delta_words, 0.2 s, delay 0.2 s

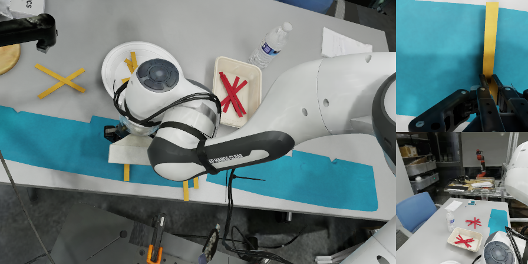R 93 843 310, -1 100 -2, -100 -1 -5, 11. Camera 865, 29 88 38, 95 -31 0

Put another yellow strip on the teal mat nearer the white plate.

R left 1 down 2 away 10 tipaway 1 close 11
